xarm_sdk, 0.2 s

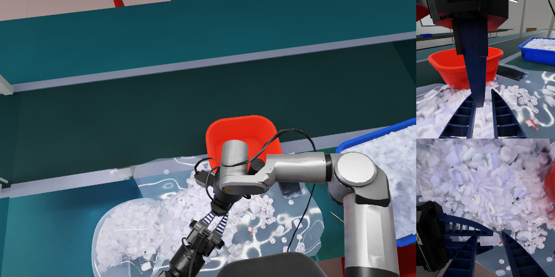R 323 -37 116, -9 9 -99, 69 -71 -13, 39. L 315 -32 106, 70 -71 -5, -71 -70 0, 21. Camera 120 49 1102, 42 -7 -91, -17 -99 0
right.set_servo_cartesian([323.1, -36.9, 116.2, -172.8, 0.4, 44.2])
right.set_gripper_position(328)
left.set_servo_cartesian([314.7, -31.6, 105.8, 179.1, -86.9, -44.6])
left.set_gripper_position(177)

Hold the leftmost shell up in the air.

right.set_servo_cartesian([323.3, -37.0, 121.4, -172.8, 0.4, 44.2])
right.set_gripper_position(375)
left.set_servo_cartesian([314.8, -31.5, 105.9, 180.3, -86.9, -45.8])
left.set_gripper_position(104)
